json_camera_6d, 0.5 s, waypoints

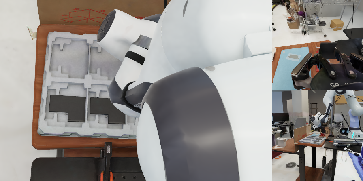R 200 8 847, 76 38 53, -13 89 -44, 43. Camera 851, 16 -39 -91
{"arm": {"position": [0.200, 0.008, 0.847], "rotation": [0.642, -0.264, -0.720, -0.132, 0.887, -0.443], "gripper": 0.043}}

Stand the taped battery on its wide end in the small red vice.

{"arm": {"position": [0.202, -0.001, 0.854], "rotation": [0.622, -0.253, -0.741, -0.122, 0.903, -0.411], "gripper": 0.004}}
